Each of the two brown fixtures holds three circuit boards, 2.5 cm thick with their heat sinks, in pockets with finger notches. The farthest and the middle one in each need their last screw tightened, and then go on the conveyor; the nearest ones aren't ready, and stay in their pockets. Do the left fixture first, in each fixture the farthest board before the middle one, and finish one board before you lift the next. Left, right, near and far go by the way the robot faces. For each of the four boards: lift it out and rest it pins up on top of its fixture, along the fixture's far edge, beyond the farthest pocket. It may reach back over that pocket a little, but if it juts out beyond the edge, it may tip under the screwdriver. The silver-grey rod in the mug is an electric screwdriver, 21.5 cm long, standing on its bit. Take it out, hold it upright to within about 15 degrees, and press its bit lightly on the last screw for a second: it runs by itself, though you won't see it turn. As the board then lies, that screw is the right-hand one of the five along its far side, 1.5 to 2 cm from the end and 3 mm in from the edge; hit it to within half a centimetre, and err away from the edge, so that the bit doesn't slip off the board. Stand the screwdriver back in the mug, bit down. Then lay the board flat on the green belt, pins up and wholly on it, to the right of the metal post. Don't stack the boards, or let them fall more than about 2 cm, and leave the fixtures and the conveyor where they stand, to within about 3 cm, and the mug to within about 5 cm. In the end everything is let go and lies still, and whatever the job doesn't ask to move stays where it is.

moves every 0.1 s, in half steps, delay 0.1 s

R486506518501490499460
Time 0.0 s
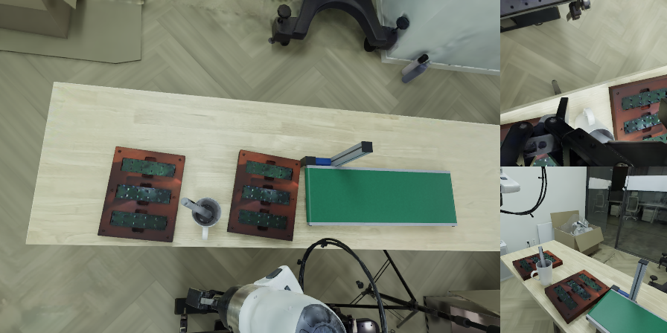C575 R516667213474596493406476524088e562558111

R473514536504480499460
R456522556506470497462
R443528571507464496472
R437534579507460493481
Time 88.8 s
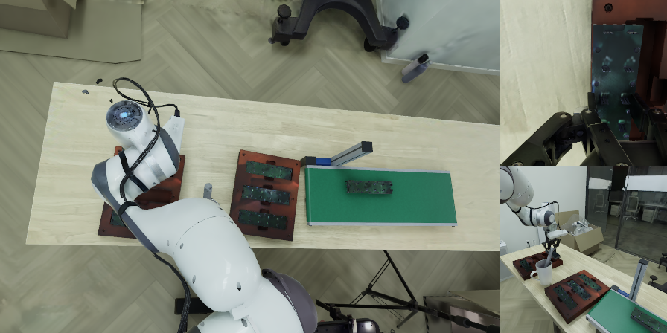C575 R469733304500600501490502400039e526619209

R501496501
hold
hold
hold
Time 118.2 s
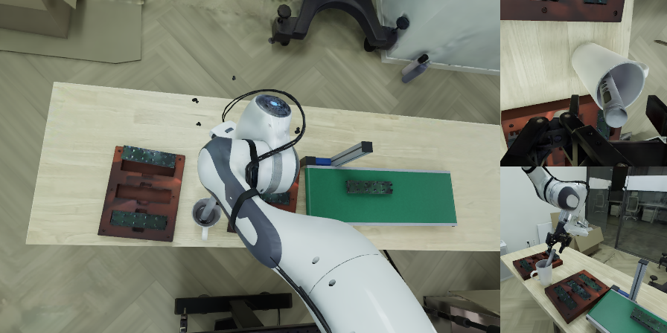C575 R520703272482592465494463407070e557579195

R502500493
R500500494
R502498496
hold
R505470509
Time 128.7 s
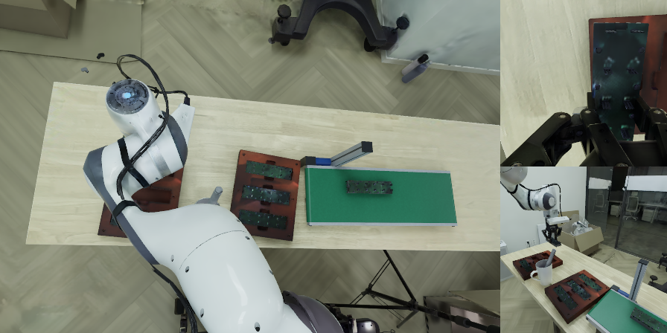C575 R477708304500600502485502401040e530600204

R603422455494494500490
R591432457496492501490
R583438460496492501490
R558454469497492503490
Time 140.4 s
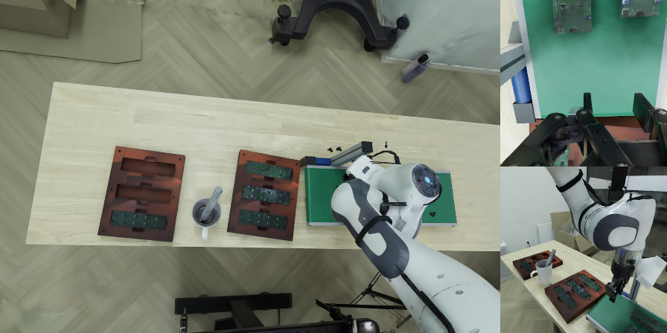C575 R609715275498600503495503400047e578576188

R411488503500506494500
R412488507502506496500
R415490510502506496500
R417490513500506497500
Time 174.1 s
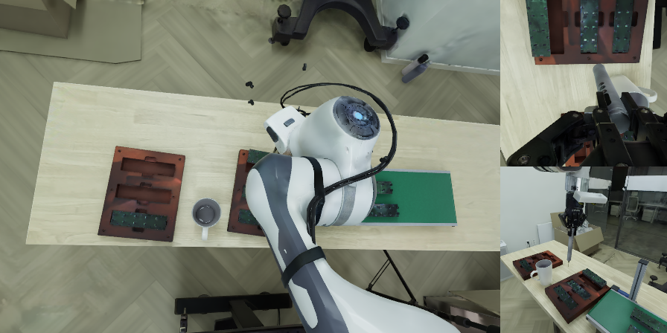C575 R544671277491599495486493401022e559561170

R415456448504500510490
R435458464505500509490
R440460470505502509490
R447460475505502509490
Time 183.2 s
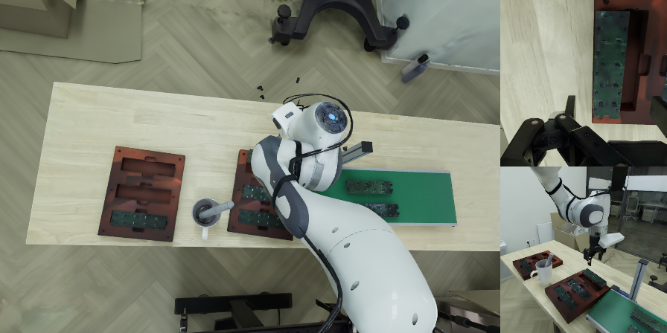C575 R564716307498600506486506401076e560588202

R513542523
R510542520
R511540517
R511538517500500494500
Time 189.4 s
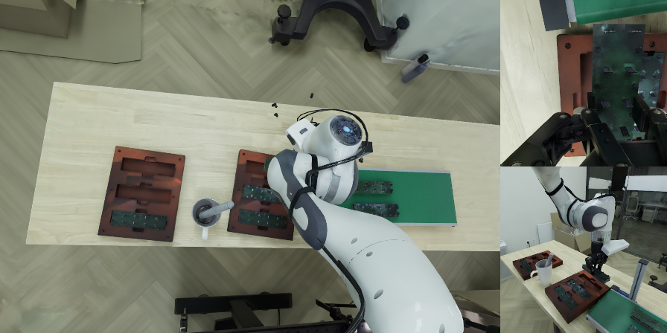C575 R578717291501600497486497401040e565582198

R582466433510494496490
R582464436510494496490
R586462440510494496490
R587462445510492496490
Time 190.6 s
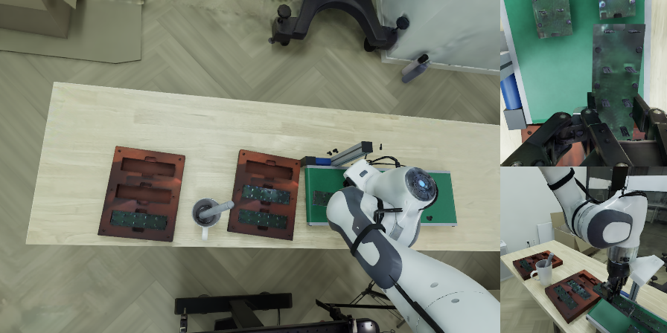C575 R616713269503600500490501401040e577573186

R599462480510494493490
R600460485512494495490
R604460489510494496490
R607458492510494496490
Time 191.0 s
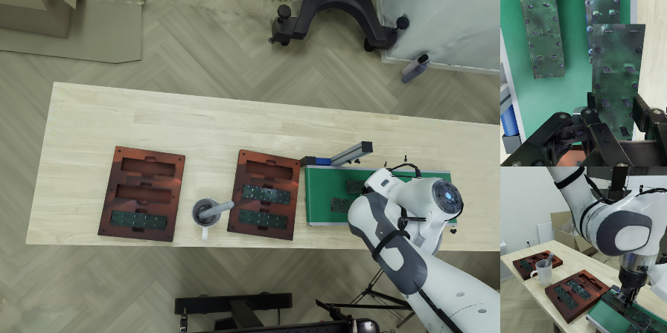C575 R630711264504600501492502400040e582573183

R606460495510494496490
R605462496510496496490
R605466499509496498490
R605470502507496496490
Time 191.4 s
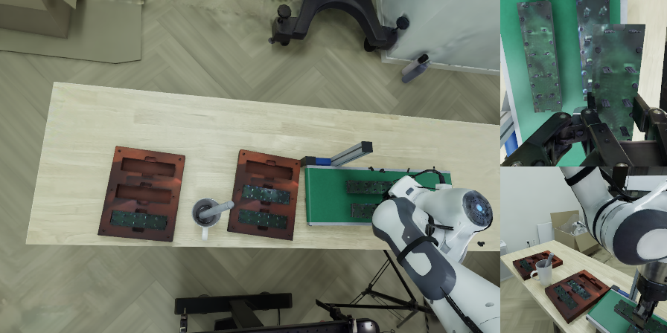C575 R643708261506600504493504400040e585573181

R606476509506496497490
R607480516506494497490
R607484519507494499490
R609488530507494499490
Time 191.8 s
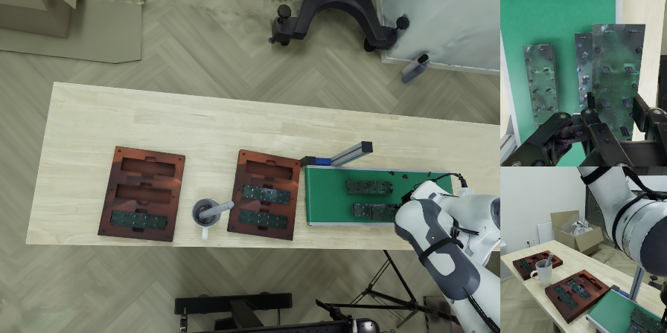C575 R658706259508600505495506400040e591576181

R609492539507496499490
R605496547507496499490
R601500560507494499490
R596506570507494499490
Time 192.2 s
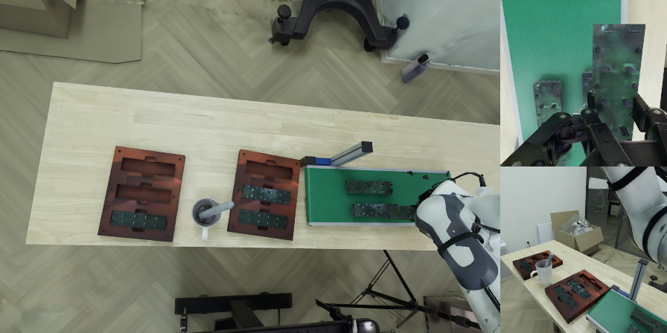C575 R673707262509599507496507400040e597582184

R593508575507494499490
R588512585507494499490
R585514590507494499490
R581516594507494499490
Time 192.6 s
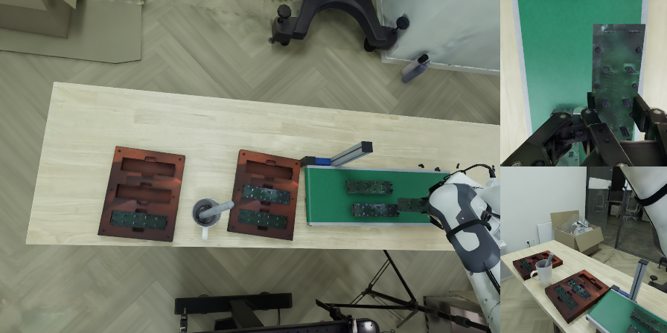C575 R684710269510599507498507400040e603592189

R576524596507494499490
R571532595508494500490
R564534588508494500490
R552526575507494499490
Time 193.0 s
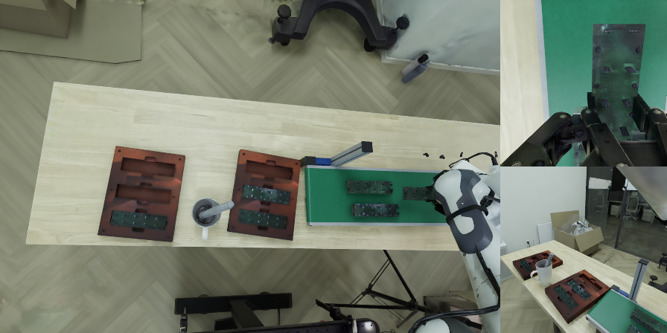C575 R692715279510599508499508400040e608606193

R541526560507494499490
R529522549507494499490
R521520541507494499490
R515516535507494499490
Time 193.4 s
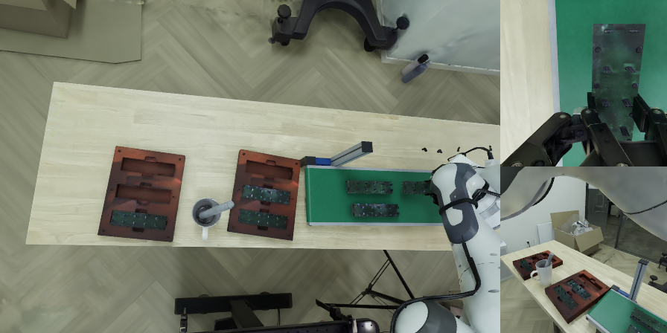C575 R696722284511599508499508400040e611618196

R511510530506496500490
R510502529506496500490
R507500526506496500490
R506498524506496500490
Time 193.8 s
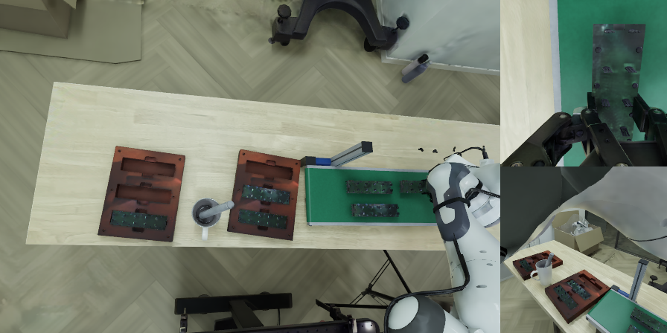C575 R697726285511599508499509400040e612623197

R503500521506496500490
R503498521506496500490
R503494521506496500490
R503488521506496500490
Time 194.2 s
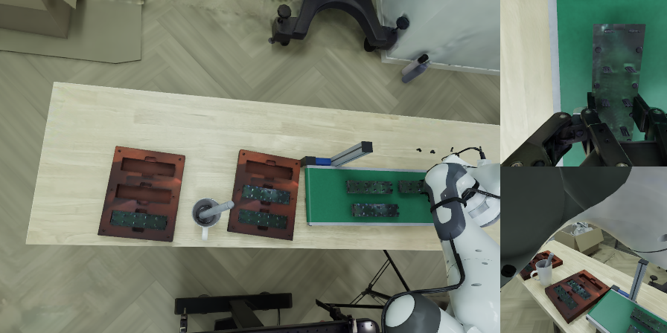C575 R698728285511599508499508400040e612625197

R503484521506496500490
R502484520507496502490
R502482520507496502490
R501486516506496500490
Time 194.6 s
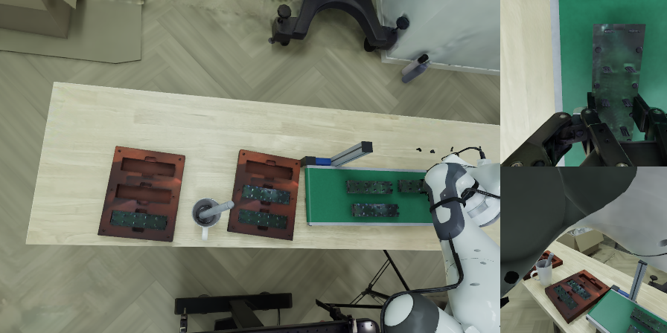C575 R698727286511599510500510400040e613626197

R499492511
R498498504
hold
hold
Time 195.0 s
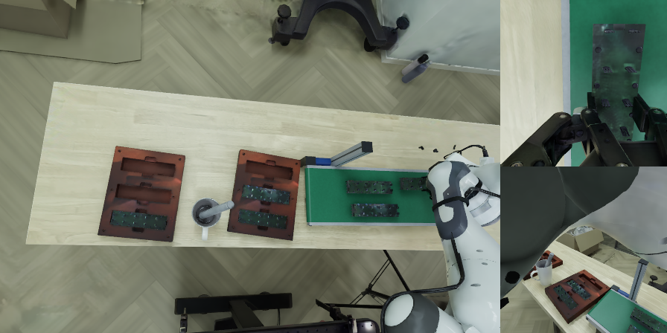C575 R698726287511599512501512401040e613626197

hold
R500510500
R500520500
R500522500
R501522501
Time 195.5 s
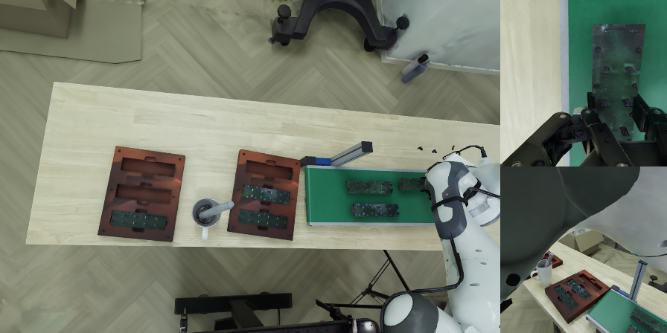C575 R697728287510599511501511401040e613627197

R504512504
R505506506
R505504506501500499516
R505504506501500499516
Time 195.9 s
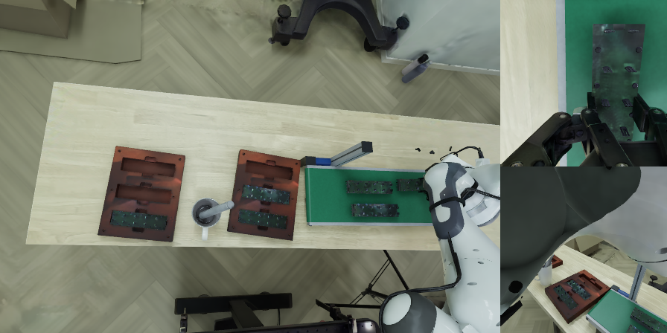C575 R697729287510599511501511401040e613628197

R505504506501500499516
R503506503501500499511
R501506501
R500506500
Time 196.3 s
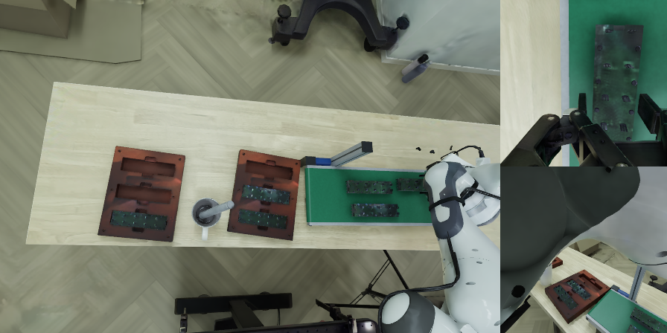C575 R698729287510599511502511401056e613629197

hold
hold
hold
hold
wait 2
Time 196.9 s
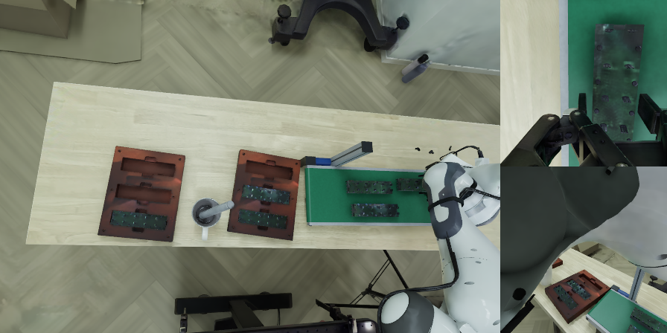C575 R698729288511599512502511401056e613629197

R500470500
R499442499
R486402494499502501492
R472372487497502503492
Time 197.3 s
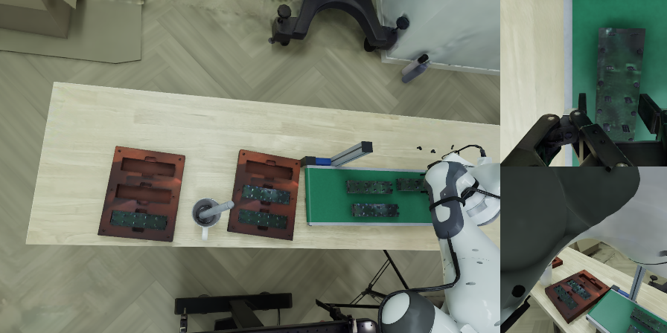C575 R699726289512598513502513401055e613627197

R436394472494502505494
R404428457491504508500
R381462446490504509500
R374488442491506508500
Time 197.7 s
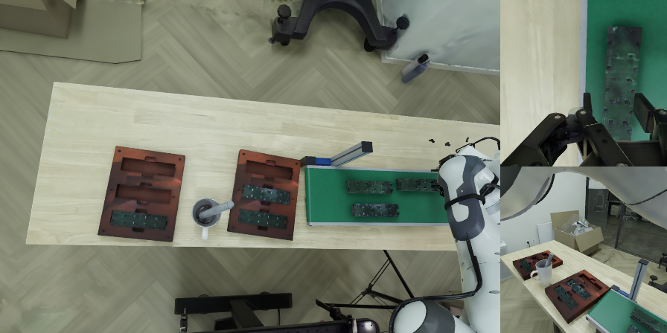C575 R693712290511598514502514401047e609613196

R373498438493506507500
R377500433494506505500
R379498432493508504500
R380494434494508503500
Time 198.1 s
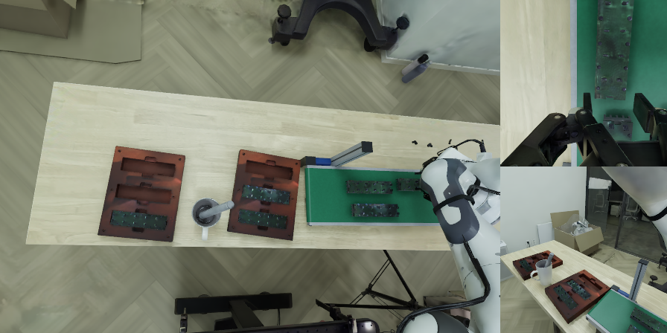C575 R678714286509599512501512401047e603601195

R381492435494508503500
R384492435494506503500
R387492435496506501500
R390492438496506501500
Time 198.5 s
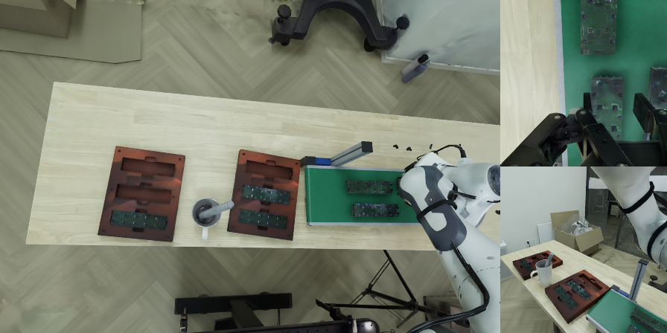C575 R663716282507599511499511401047e597592193

R389492441496506501500
R388490442496506501500
R391490445496506501500
R392490450496506501500
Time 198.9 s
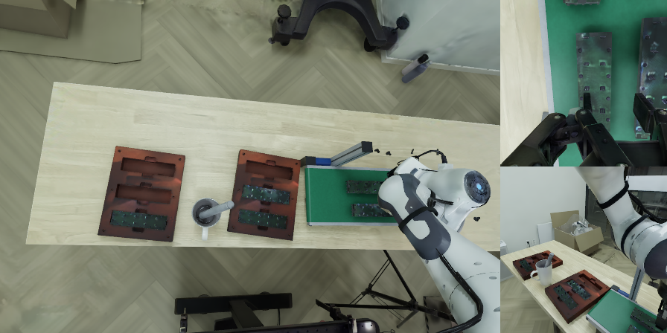C575 R648717278506599510497510401047e591585192

R392490453497506500500
R394490456496506498500
R394492458496506498500
R396490463496506498500
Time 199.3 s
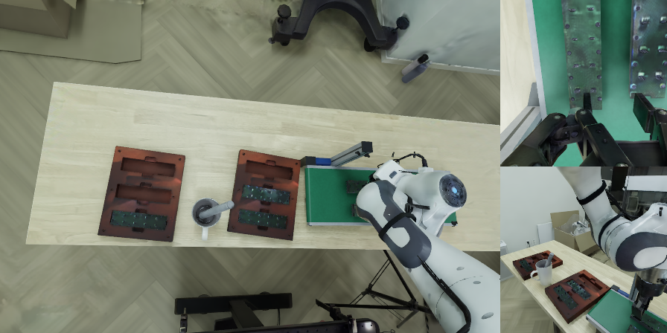C575 R633718276504600509495509401047e586581190

R400490467496504498500
R399490473497504500500
R402490479
R403490483497506500500
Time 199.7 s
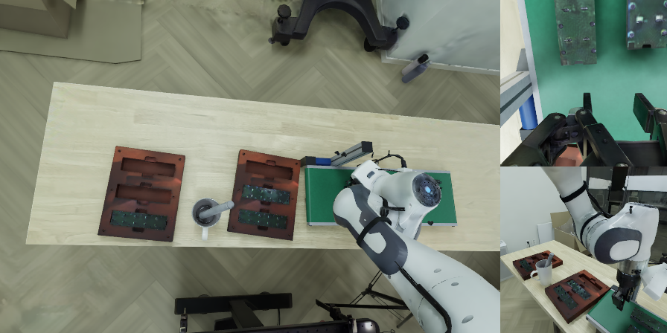C575 R618719275503600508493508401047e580578190

R403492486496506498500
R404492490496506498500
R406494491
R407494493
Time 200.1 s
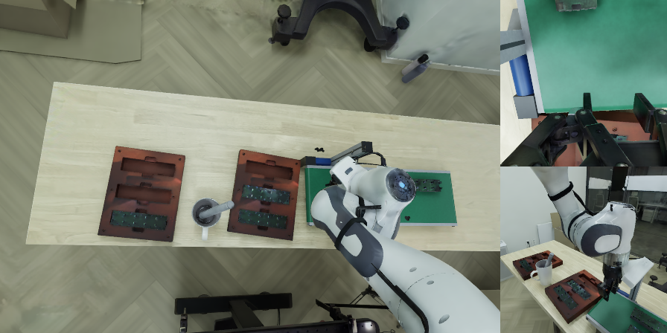C575 R602721277502600506491507401047e575577191

R407494493499504499500
R410494493
R410494496499506499500
R411496497499506499500
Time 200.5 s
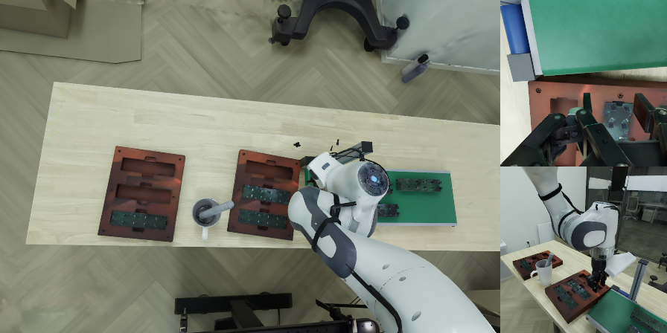C575 R588722279500600506490506401047e570577192

R412498499499506499500
R412504499
R417508498497504497500
R424514499
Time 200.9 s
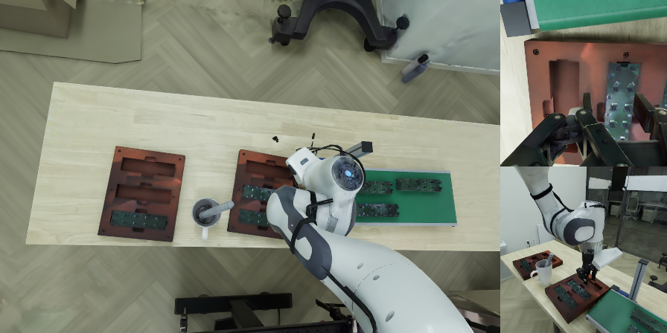C575 R573722281499600506488506401047e565577193

R445512499497504497500
R466522501
R483530502
R493534504
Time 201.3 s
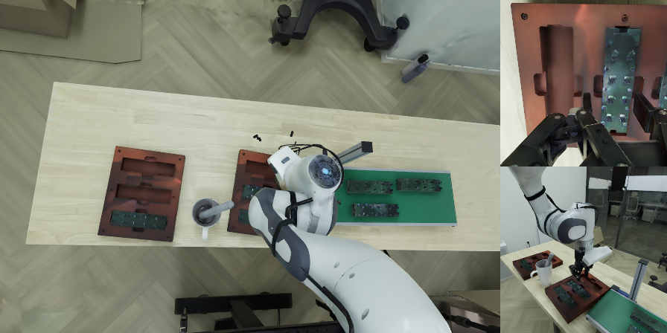C575 R565725280499600505488505401047e562579195

R496534504
R494528505
R496518504
R498516504
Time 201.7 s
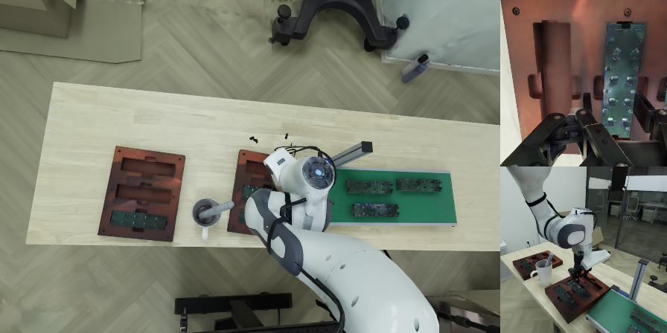C575 R563730281499600505487504401047e561581197

R500514503
R503516503
R503518503
R503514503
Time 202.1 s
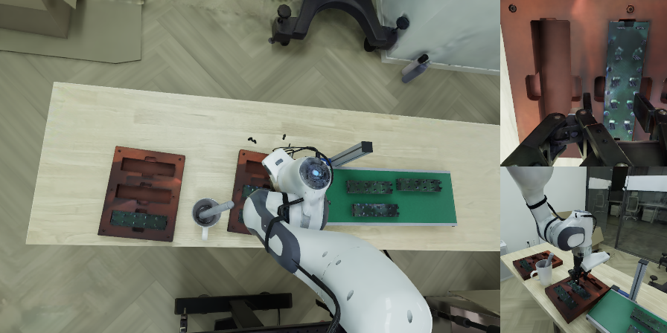C575 R563732281499600505487504401047e561583199

R503508503
R501504501
hold
hold
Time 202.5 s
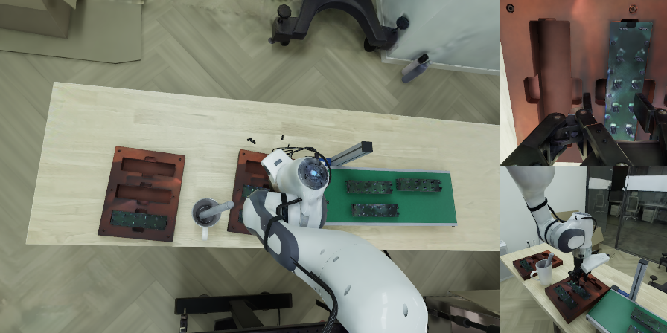C575 R563733281500600505487505401047e561584199

hold
hold
hold
hold
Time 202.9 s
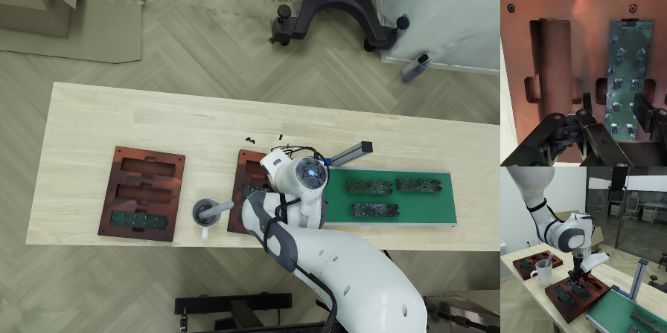C575 R563733281500600505487505401047e561584199

hold
R500506494499500501500
R498512491
R496518487496500501500
R496522484
R498524483494500500500
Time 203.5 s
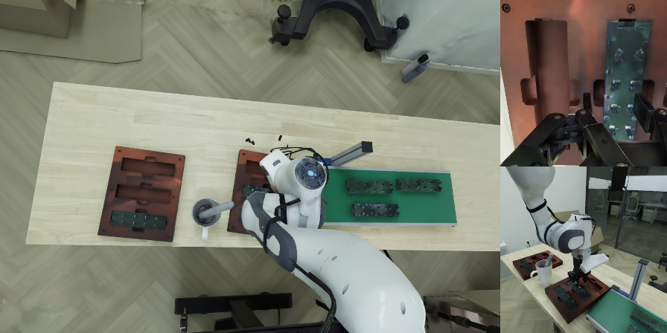C575 R563735280500600503487503401047e561585200

R498524483
R498520486496500501500
R499518487
R499514490497500500500
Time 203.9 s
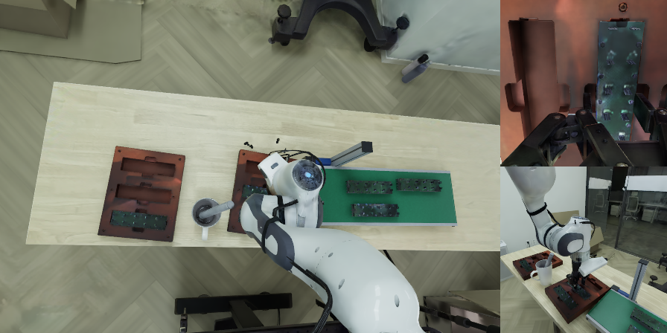C575 R563738278500600501487501401047e561586201

R500512492
R499510493
R500508494497500500500
R500508494
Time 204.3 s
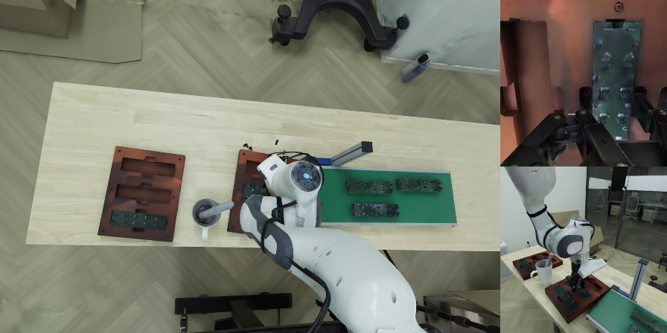C575 R563740277500600500487500401047e561587202

R500508497
R500508500
R500508500
R500508500
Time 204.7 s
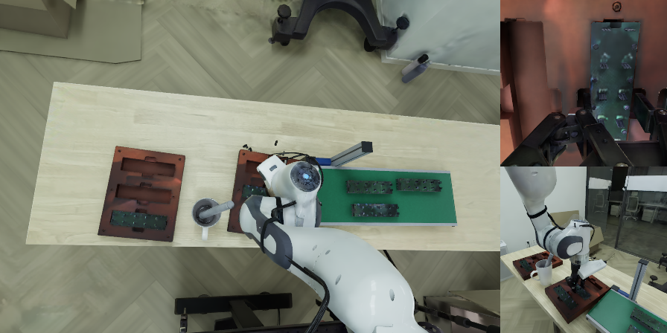C575 R563741276500600500487500401047e561587202

R500508500
R501506501
R501504501
hold
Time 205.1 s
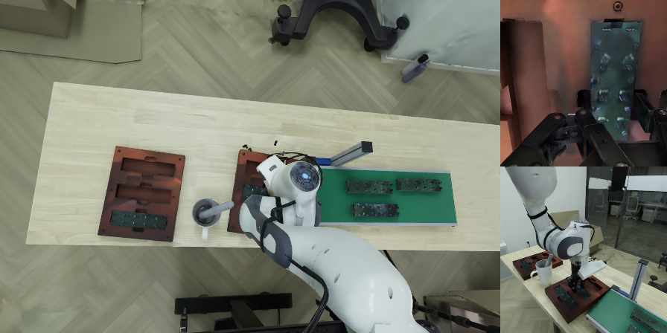C575 R563741276500600500487500401047e561588203

hold
hold
R500502500500500500460
R500502500500500500460
R500502500500500500460
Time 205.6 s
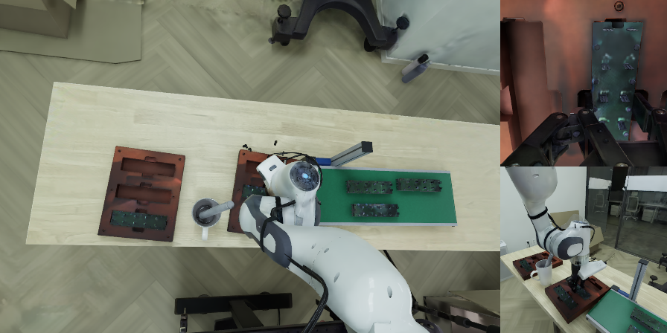C575 R563742276500600500487500401039e561588203

R500500500500500500461
R500500500500500500461
R500500500500500500461
hold
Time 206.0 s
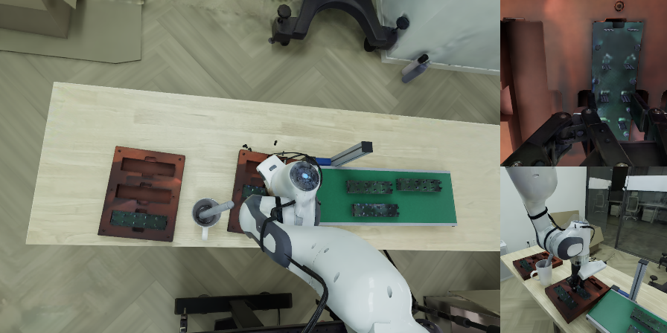C575 R563741277500600500487500401039e561588202

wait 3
R500480500
R500458500
R500436500
R500416497
R500402494
R500392494
R504396513
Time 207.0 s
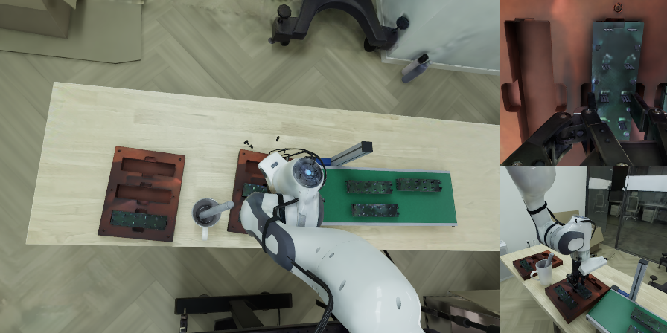C575 R563734277500600499487499401039e561584200

R504406531
R508438547
R511466566
R513488580499500501490
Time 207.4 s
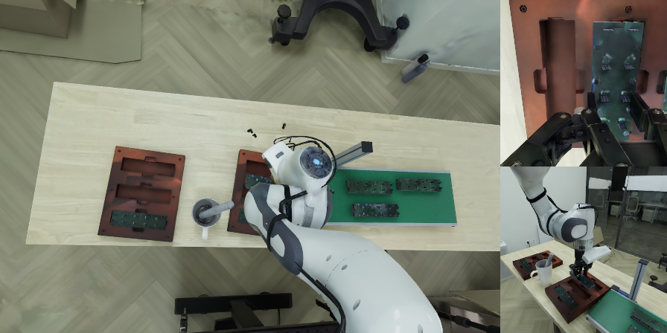C575 R563724285501600501487501401039e561582197

R517504590
R517512590
R516514586
R514510574
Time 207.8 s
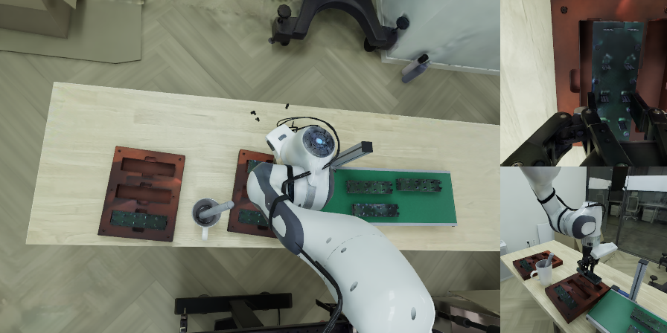C575 R565725295501600502486502401039e561586201

R509514557
R507518540
R504518529
R505516520
